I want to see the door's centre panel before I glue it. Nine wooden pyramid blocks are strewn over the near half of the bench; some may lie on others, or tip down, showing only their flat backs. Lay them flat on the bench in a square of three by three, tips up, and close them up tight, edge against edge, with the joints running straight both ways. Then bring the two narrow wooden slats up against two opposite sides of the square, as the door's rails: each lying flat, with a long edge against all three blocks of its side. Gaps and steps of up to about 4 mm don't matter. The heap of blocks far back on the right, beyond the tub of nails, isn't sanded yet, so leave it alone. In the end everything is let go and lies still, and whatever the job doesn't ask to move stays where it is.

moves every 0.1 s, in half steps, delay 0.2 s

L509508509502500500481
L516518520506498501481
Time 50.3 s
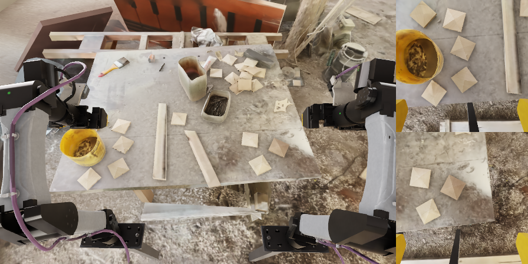C556 R588630345502588547600500495093 L409631349501590543600500496093

L541552547506496501489
L563578567508494499500
L582600579508490499500
L588610585508486497500
L589622590504482496500
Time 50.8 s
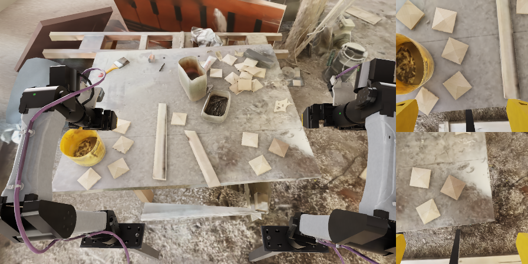C556 R588630345502588547600500495093 L419644355503591542600500492074

L591630592502480496500
L591632588502480496500
L592630582502480496500
L590618584504480496500
L587606587507482495500
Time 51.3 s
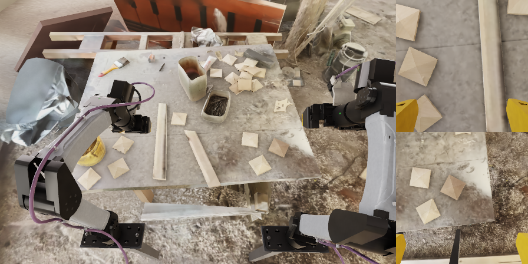C556 R588630345502588547600500495093 L439672369502593536600500496074

L565600569504484496500
L545588555504486498500
L521564532504488500500
L506550517502492500500
L503530508502494500500
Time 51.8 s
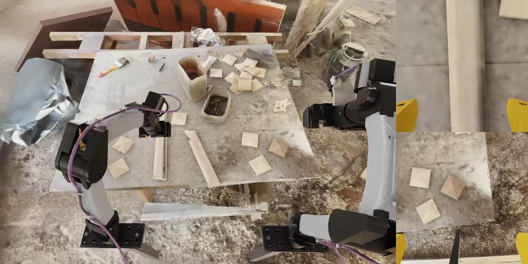C556 R588630345502588547600500495093 L451696378500595532600500501074

L500524500
L497522494498496504500
L495520489496496504500
L495520489496496504500
L495520487494496503500
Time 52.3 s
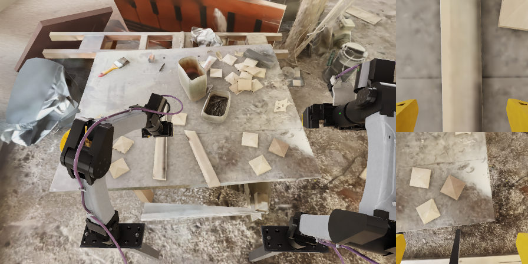C556 R588630345502588547600500495093 L451697381500594535600499503074

L495520487494496503500
L497518490496498504500
L497512492
L500504496
hold
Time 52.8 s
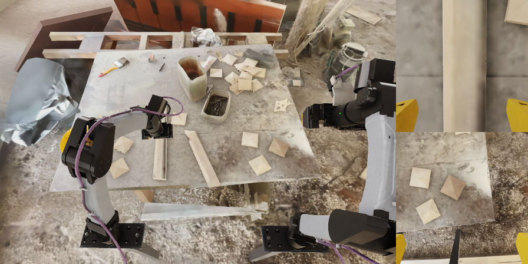C556 R588630345502588547600500495093 L451700379499594533600500504074

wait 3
L504510504
L505520509
L505526509
L503524506
L503516506
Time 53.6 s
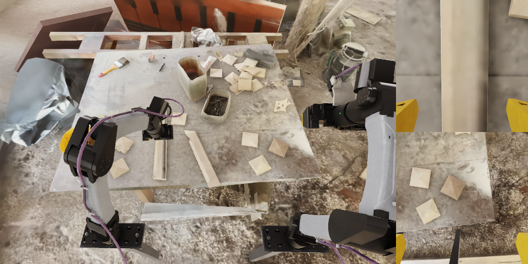C556 R588630345502588547600500495093 L451703379498595532600501504074

L503512506
L504512504
L502512504
L502508502
L500506500
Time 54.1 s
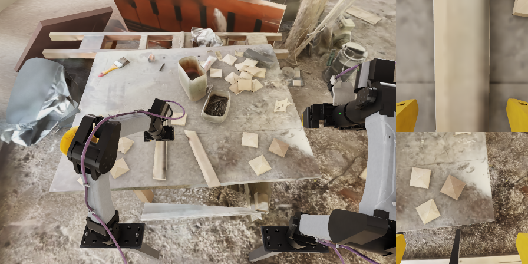C556 R588630345502588547600500495093 L452705380498594533600501504074

hold
hold
hold
hold
hold
hold
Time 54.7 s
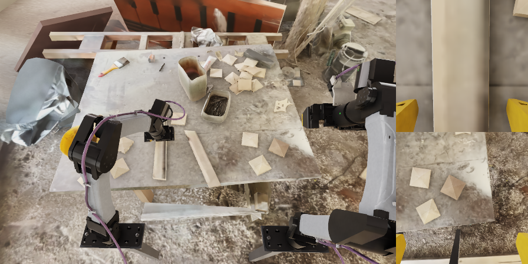C556 R588630345502588547600500495093 L452706380498594533600500504074

L500498500500502500460
L500496500498502500460
L500496500498502500475
L500496500498502500485
L505466511504502498485
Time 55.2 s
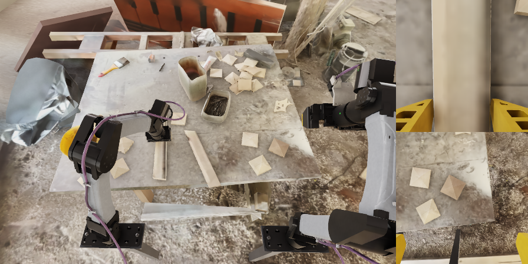C556 R588630345502588547600500495093 L452706380498594533600501504046

L508434521508502497485
L507380525515502493490
L505328531523502492490
L469334513519508494490
L430362493512514497490
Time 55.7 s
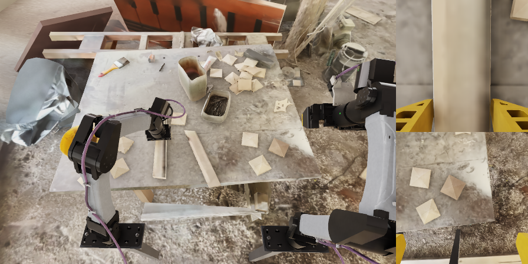C556 R588630345502588547600500495093 L452700382498594534600500504046

L402424480504520500490
L388474474500524504490
L424536474494526503490
L465568484494524499490
L498562500500520496490
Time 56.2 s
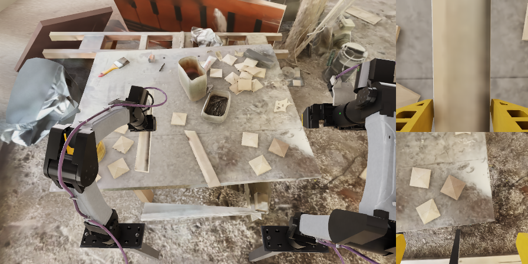C556 R588630345502588547600500495093 L436688380498593537600502501046

L511558509501516494490
L511536511503512494490
L510514515505508494490
L509496515507506495490
L509492515507506495490
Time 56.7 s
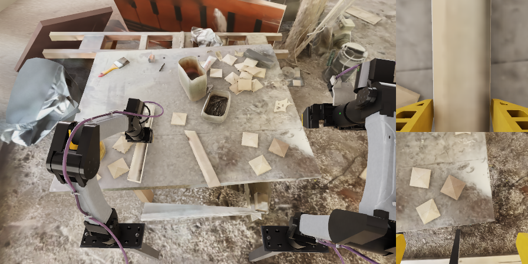C556 R588630345502588547600500495093 L433701376499595530600503494046

L507492511505506494490
L505492511505506494490
L505492509505506494490
L507492509505506494490
L505494507502504496490
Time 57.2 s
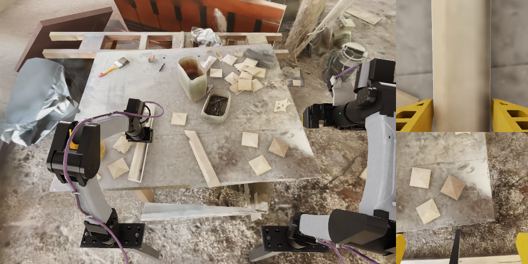C556 R588630345502588547600500495093 L433701377500595532600503493046

L503494506
L500494504
L500494504
L498496504
L498494504
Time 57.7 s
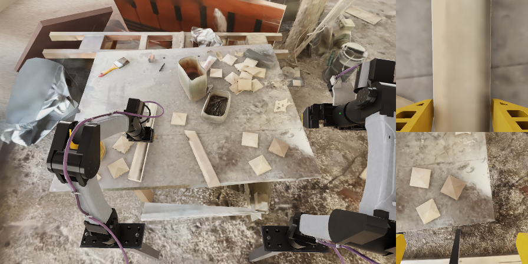C556 R588630345502588547600500495093 L434701377502595532600501491046

L498494504
L500496504
L500496504
L500496504
L500496504
L500496504
R486502501504498498481 L499504506502500500490
R472504501506496499481 L499512506
R433516505512492499490 L500518504
R407518508520490498500 L500524502500502500490
R382542518516490500500 L498526498
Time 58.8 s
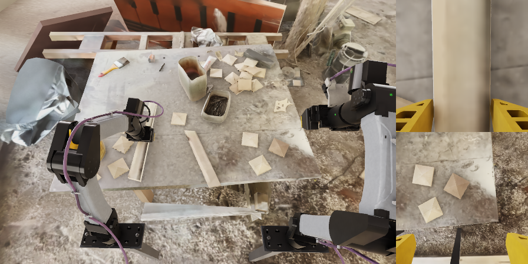C556 R584633345500589546600501498075 L434701378502594533600501491046

R376558531512494501500 L498528496
R371588545502496500500 L499524492
R368610553494498497500 L499522492
R366612552494498497500 L499522490
R365602546498500498500 L499522488
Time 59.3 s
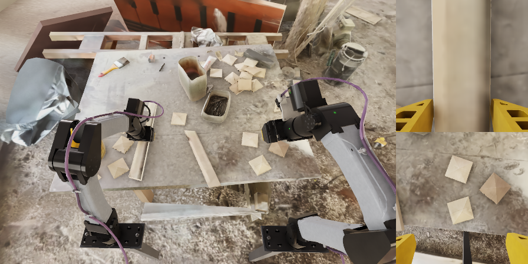C556 R553651346491590542598501518075 L434702380502594535600501491046

R363586542504498500500 L499522488
R359580542508496503500 L499522488
R352574547508494503500 L499520486494502499514
R346566550508494505500 L499516488496502500511
R348562551509492507500 L501504492498500500509
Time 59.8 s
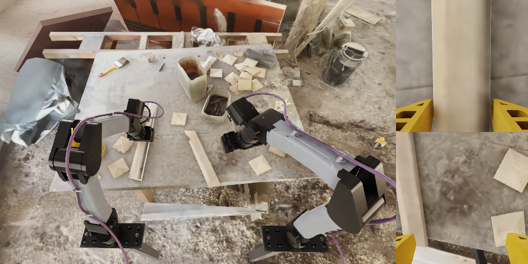C556 R523674350489594534596501529075 L434704379502594534600501490047

R350556553511492509500 L501498494
R385560544509496507500 L503438514508500499500
R412566539508498503500 L507378533518500498500
R455558528504502500500 L520360540518500498500
R482546520504504498500 L532356543516500498500
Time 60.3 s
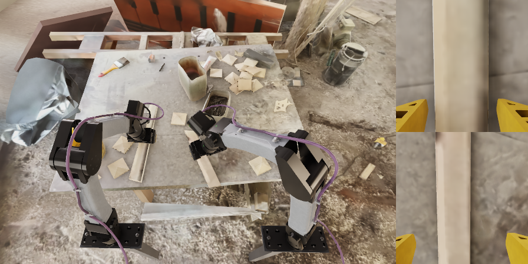C556 R498692355486594530593502538075 L434703379503594533600501490057

R499532512502504496500 L567416549502500498534
R510530501501504494500 L598478548488502501534
R514528497499504492500 L628510566484500502519
R517526496499504492500 L635524570481498504500
R512518501499504494500 L619514571487492505500
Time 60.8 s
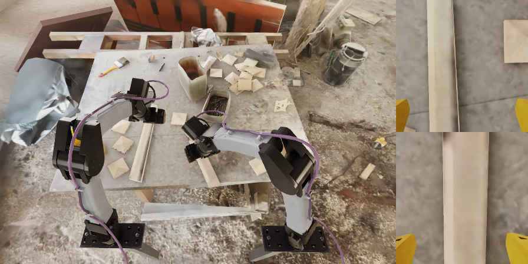C556 R496699355486594530593502538075 L449687396508591541599498485090

R510514503501504494500 L604500567493490505500
R510512503501504494500 L566516543493490505500
R508512503501502494500 L538536524491490507500
R508510503501502494500 L509550495487490509500
R508508503 L495548487489490509500
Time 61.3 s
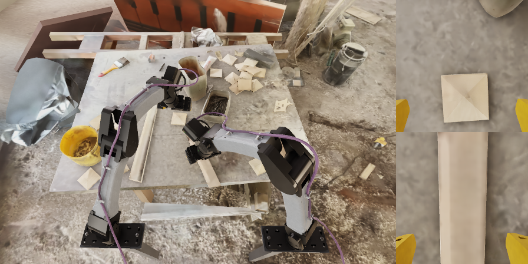C556 R497700355487595530593501537075 L471691412510591540599496483090

R506502503 L492536477489492509500
L491534473489492509500
L493530475489494509500
L494522479493494509500
L495514485495494508500
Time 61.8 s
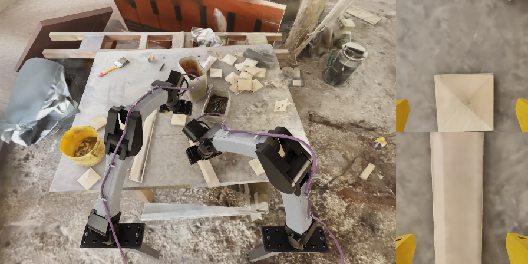C556 R497701356489595530593499537075 L470698410508593535599498485090

L497514486495494508500
L497510488495494506500
L499510488495494506500
L499510488495496506500
L499510488495496506500
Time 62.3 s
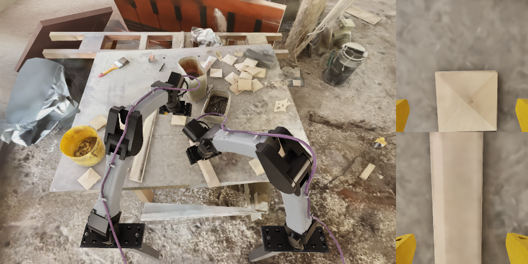C556 R497701356489595530593499537075 L469699410506594535599498486090

L499508490
L497504494
hold
hold
hold
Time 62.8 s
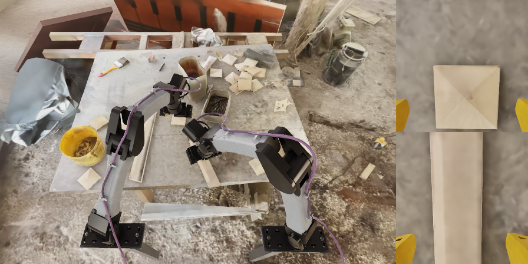C556 R497701356489595530593499537075 L469700408503594533599501488090

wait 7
R494508503
R489520507502500502500
R491526507
R489528509
R489522509502502504500
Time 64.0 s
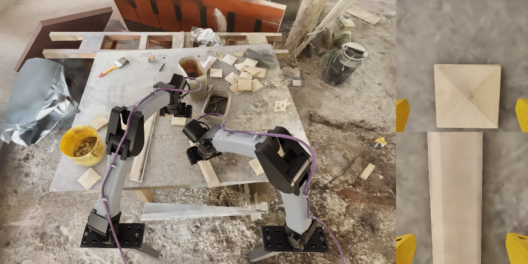C556 R498702355490595529593499537075 L469700408503595532599501488090

R489520509
R491518507
R489514509
R489510509504502504500
R489506507504502504500
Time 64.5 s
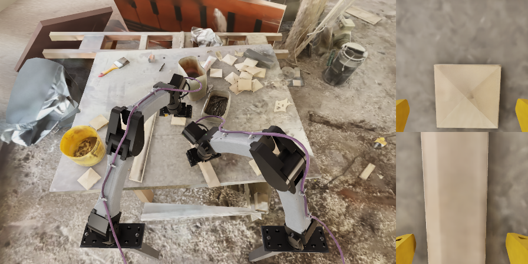C556 R497706355491595529593498537075 L469700408503595532599501488090

R491506507504502504500
R491504507504502504500
R491504507504502504500
R493504505
R496504504
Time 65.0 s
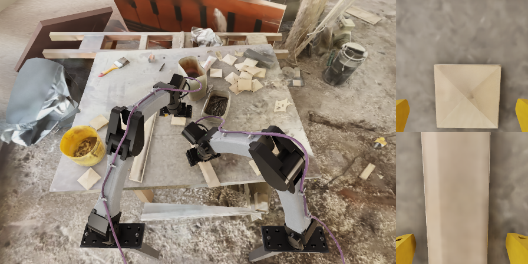C556 R497706356490595529593499536075 L469700408503595532599501488090

hold
R500502500500500500460
R502500498500500500460
R502500498500498500479
R502498496500498500488
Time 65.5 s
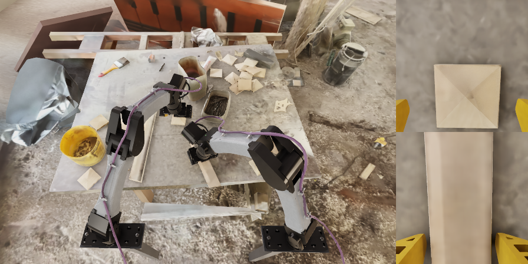C556 R496707357489595530594500535047 L469700408503595532599501488090

R496470504504498504488
R487438511505498507488
R486382515511500513490
R486326519516502518490
R523336508512518515490
R563368496507532509490
R610418485500552502490
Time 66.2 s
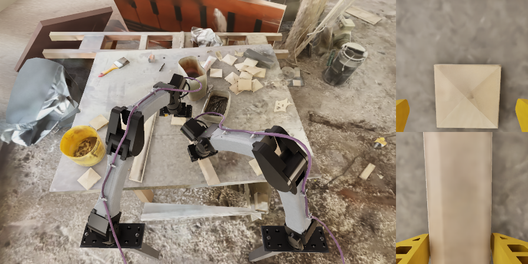C556 R494695358485593534594502534048 L469700408503595532599501488090

R646458485492566497490
R635490494496566498490
R604500505504558502490
R560532502504536500490
R532558503502522500490
